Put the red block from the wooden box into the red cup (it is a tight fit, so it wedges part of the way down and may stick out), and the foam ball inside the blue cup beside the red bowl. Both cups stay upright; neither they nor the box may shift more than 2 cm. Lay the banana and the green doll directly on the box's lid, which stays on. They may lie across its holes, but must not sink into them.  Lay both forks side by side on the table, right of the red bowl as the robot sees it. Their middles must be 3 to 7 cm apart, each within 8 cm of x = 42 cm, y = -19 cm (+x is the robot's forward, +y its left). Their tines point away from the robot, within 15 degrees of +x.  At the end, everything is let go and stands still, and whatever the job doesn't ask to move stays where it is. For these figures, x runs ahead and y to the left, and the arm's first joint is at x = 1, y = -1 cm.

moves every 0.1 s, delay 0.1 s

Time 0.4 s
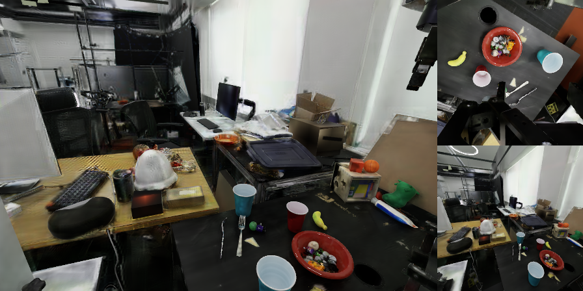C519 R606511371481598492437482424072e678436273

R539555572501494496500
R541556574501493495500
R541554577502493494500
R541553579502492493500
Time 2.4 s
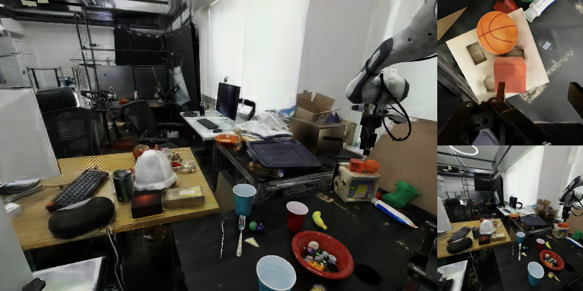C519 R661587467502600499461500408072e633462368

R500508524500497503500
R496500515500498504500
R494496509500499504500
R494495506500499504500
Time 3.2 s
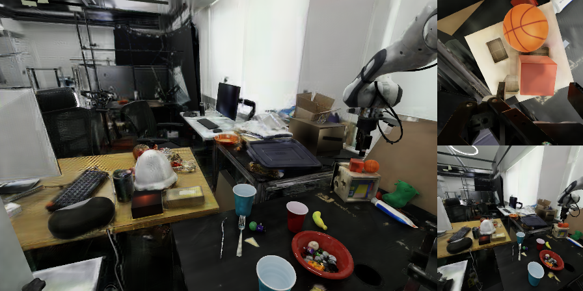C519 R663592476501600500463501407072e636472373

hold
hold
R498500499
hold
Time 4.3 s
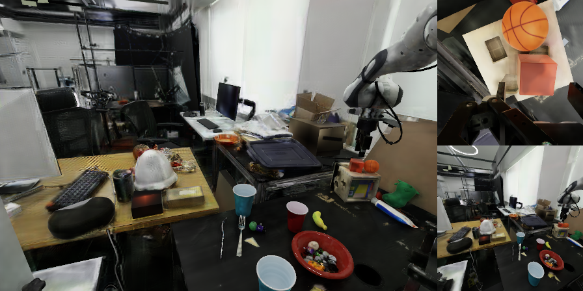C519 R663594475499600499464499407072e637473374

R500527497501503499500
R501523499502503499500
R502515501502502499500
R502509503502502499500
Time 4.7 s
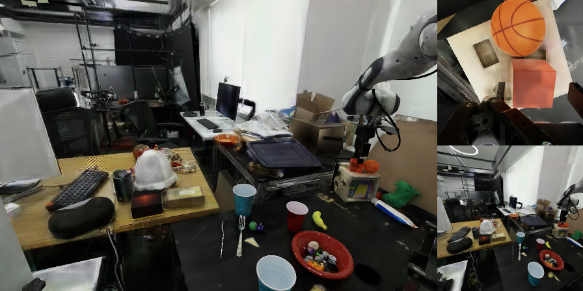C519 R662601473499600498463498407072e636476375

R502504504502502499500
R502502505503502499500
R502502505503502499500
R502502505503502499500
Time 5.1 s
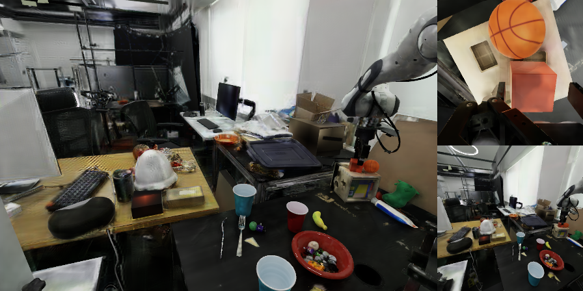C519 R662602473499600498463498407072e636476375

R501503503502502499464
R501503501501501500464
R501502499500501500468
R501501499500500500477
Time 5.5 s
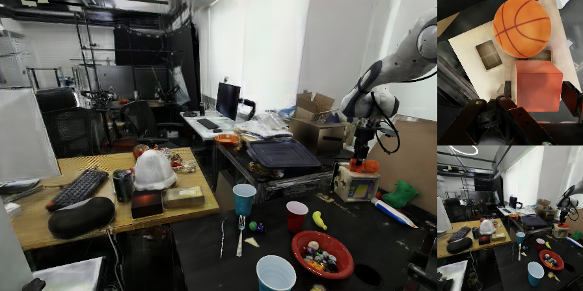C519 R662603474500600500462500408055e636477376

R501499499500500500486
R500499499500500500489
R500499499500500500489
R500499499500500500490
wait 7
R495488500
R491478501
R472469491499502500490
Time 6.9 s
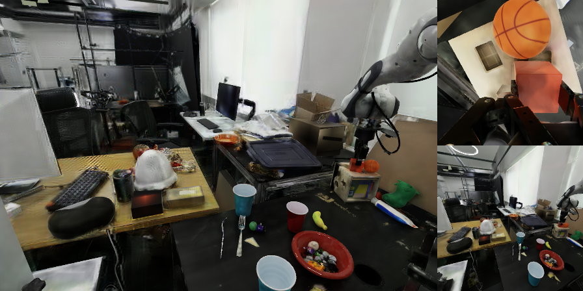C519 R662603475500600500461500408047e636476375

R454463479499504499490
R436472461498508499490
R428482447498510498490
R429492439498513497490
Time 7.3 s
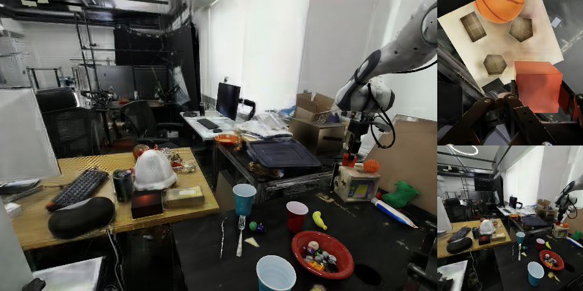C519 R648595471498600501456500410047e631469371

R434498435498515497490
R438500436499517497490
R441500438500518497490
R441499441500519498490
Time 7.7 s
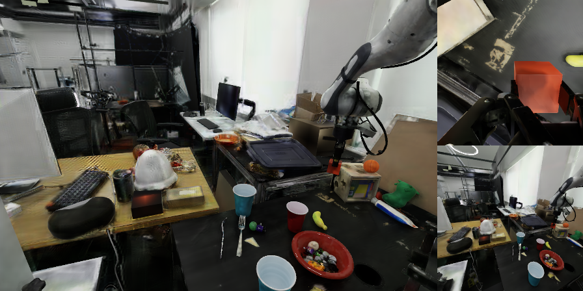C519 R624597454499600500443499418047e620460361

R440498442500520498490
R439498444500520499490
R438498446501520499490
R438500448501519499490
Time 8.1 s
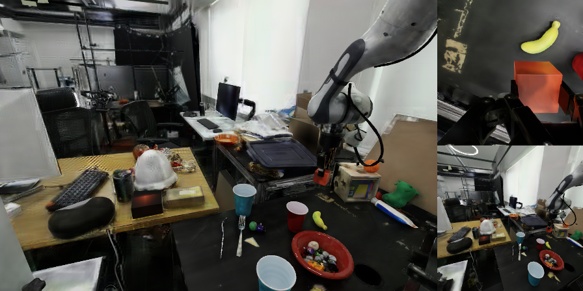C519 R602599437500600499429499429047e611455352

R438501449501518499490
R443510454501516500490
R448519460501514500490
R468526476501510500490
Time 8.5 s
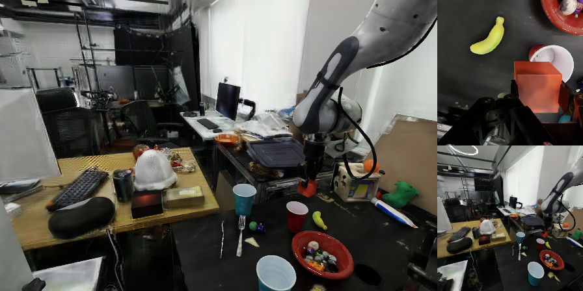C519 R582601420500600499419499442047e602454343

R485531491501507499490
R499527504501505499490
R504520511501504499490
R501512513
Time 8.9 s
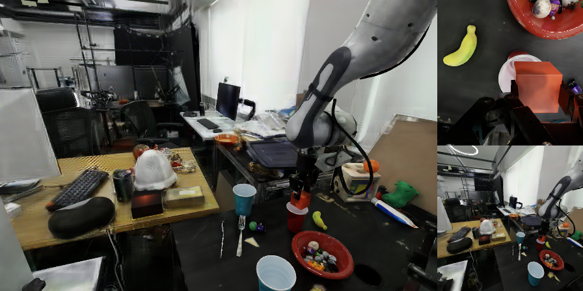C519 R576608413500600499415500447047e598456341

R498507513
R496505513
R496504512
R496504511
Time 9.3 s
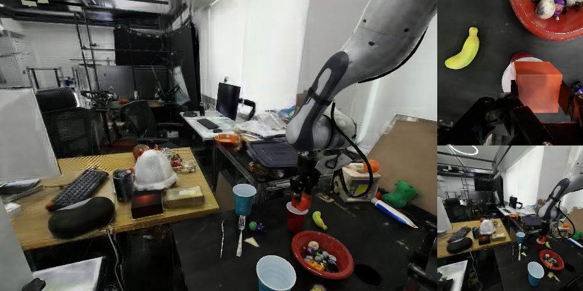C519 R576610413501600499415500448047e597458342

R497504511
R497504511
R497504510
R499504507
R499502504
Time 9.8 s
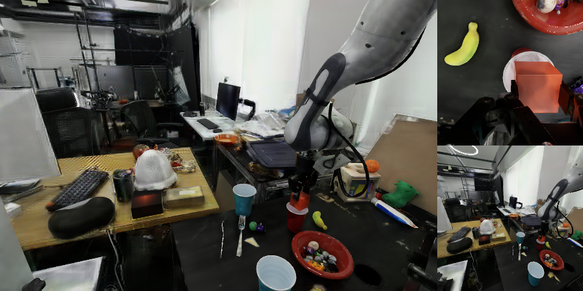C519 R576610415500600500414500449047e597459343

R500501501
hold
R501498498
R501498497
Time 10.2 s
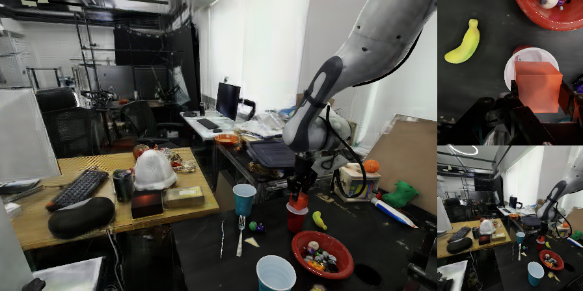C519 R575611417500600500414500449047e596460344

R501498497
R501498497
R501498498
R501497498
R501497499
R501497499
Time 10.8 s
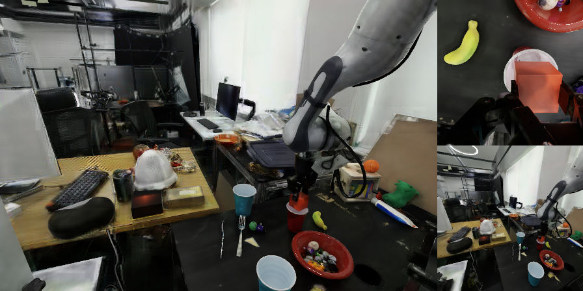C519 R575612416500600500414500449047e596460344

R501497499
R500499500
R500501500
R500503500
R500506500
R500508500
R500510500
R500515500
R500519500
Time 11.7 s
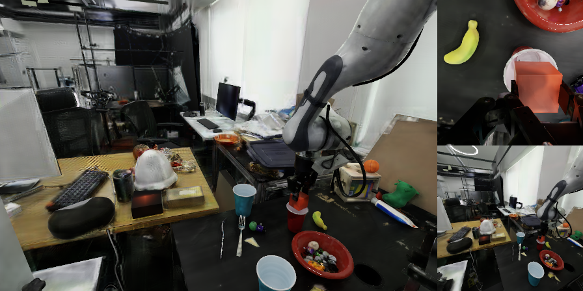C519 R575611416500600500414500449047e596460344

R499523501
R498526503
R497526505
R497526506
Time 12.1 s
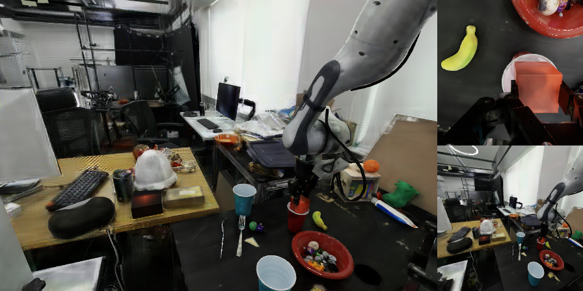C519 R576615415500600498414499449047e595462345

R497523507
R497520507503499500490
R497515507503499500490
R496512507503500500490
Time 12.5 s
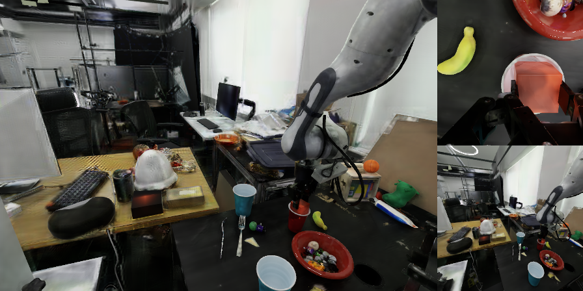C519 R576619415501600497414499449047e595465347

R496510507503500501490
R496509506503500501490
R497510506503500501490
R498509504
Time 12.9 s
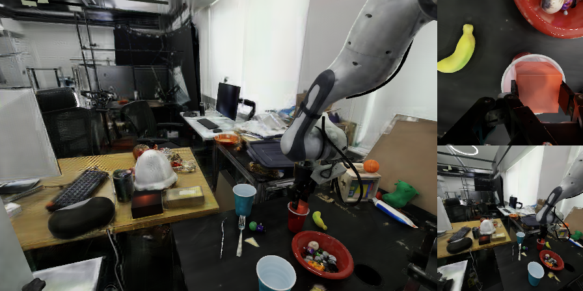C519 R576620415500600498414499448047e594466347

R499507503
R499504502
hold
hold
